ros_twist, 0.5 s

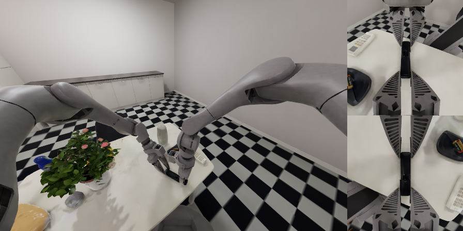R 336 -35 35, 0 0 -100, 88 -48 0, 33. L 398 75 20, -26 -47 -84, -88 48 0, 34. Base. Camera 48 24 678, 84 0 -54, 0 -100 0

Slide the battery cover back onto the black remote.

right_twist: {linear: {x: 0.001, y: 0.001, z: -0.014}, angular: {x: 0.00, y: 0.00, z: 0.00}}
right_gripper: {position: 0.029}
left_twist: {linear: {x: 0.000, y: 0.000, z: 0.000}, angular: {x: 0.00, y: 0.00, z: 0.00}}
left_gripper: {position: 0.024}
cmd_vel: {linear: {x: 0.000, y: 0.000}, angular: {z: 0.000}}
